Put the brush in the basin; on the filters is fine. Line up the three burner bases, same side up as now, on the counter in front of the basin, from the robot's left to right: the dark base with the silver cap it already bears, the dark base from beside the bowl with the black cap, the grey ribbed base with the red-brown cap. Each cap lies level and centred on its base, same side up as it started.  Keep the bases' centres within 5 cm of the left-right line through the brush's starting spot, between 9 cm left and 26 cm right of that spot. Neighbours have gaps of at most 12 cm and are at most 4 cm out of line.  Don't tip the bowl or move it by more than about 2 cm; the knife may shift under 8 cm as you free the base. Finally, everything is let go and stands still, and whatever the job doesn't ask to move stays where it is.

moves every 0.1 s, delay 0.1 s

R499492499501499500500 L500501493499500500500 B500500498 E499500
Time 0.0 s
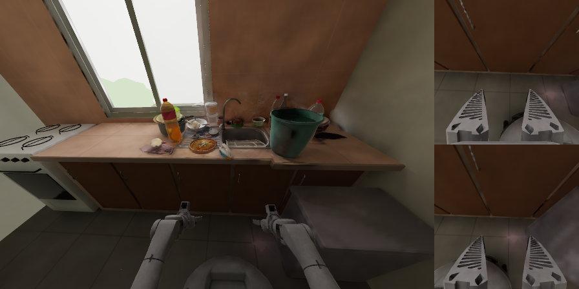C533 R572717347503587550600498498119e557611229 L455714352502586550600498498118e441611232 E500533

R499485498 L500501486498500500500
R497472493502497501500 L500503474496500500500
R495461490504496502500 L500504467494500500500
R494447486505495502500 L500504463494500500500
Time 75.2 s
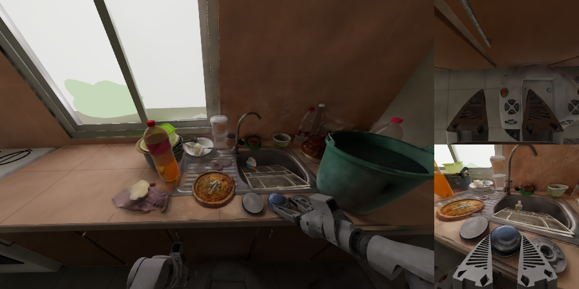C533 R569631329471558577594500535080e600570180 L452717289500599517600500498118e439599204 E500533

R498501500
hold
R498500500
R498500500
R498500500
hold
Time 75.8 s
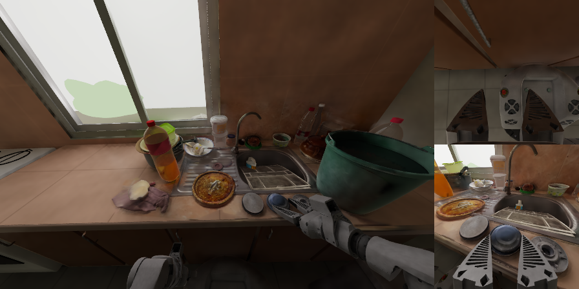C533 R569632328471558577594500535080e600570180 L452717289500599517600500498118e439599204 E500533

hold
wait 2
R500499500500500500516
R500499500500500500516
R500500500500500500509
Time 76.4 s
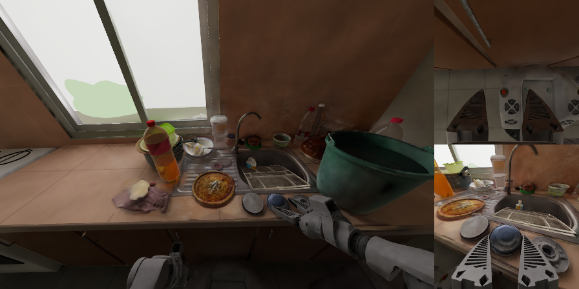C533 R569632328471557577594500535090e600570180 L452717289500599517600500498118e439599204 E500533

hold
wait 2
R500491499
R501482498
R499471496
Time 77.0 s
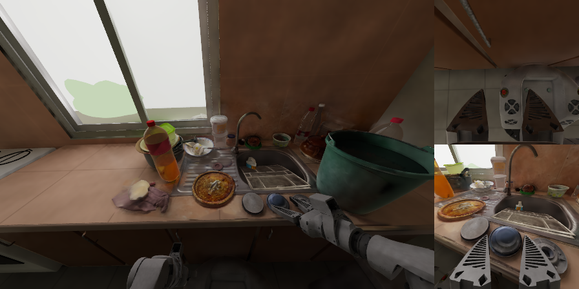C533 R569629329471557577594500535094e600570180 L452717289500599517600500498118e439599204 E500533

R496464496
R478476512501500500500
R463490529503501501500
R452494542505499501500
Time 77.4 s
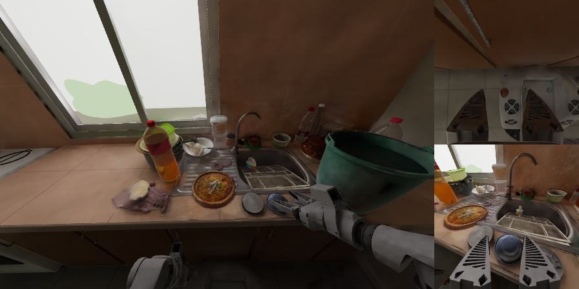C533 R563619331471557577594501534094e601574185 L452717289500599517600500498118e439599204 E500533

R450495548506499501500
R451495551506500500500
R452494552506500500500
R453492552505503500500
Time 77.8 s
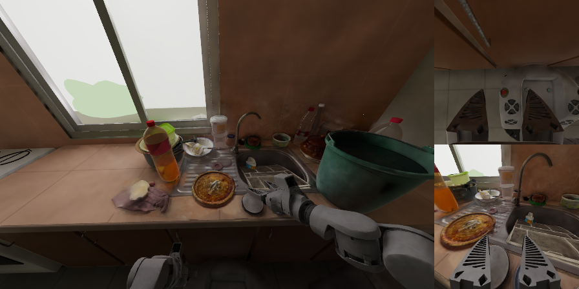C533 R541621347469553579594502535094e599593209 L452717289500599517600500498118e439599204 E500533

R455492551503507500500
R452490552499511500495
R449490551496514500495
R443488547496514502495
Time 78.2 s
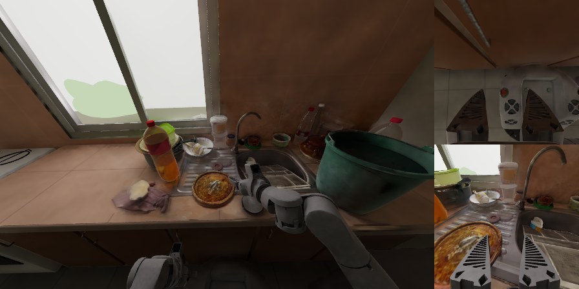C533 R522623366480555581597500524091e576607234 L452717289500599517600500498118e439599204 E500533

R445491542496514502495
R454494533496511502495
R460495526496508502500e434475516
R472497517497506502500
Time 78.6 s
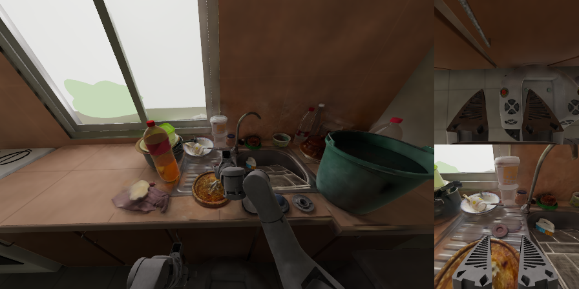C533 R505622381495560580600501505084e542604250 L452717289500599517600500498118e439599204 E500533

R477497509498503502500
R491498505
R496498502e491495498
Re494497497
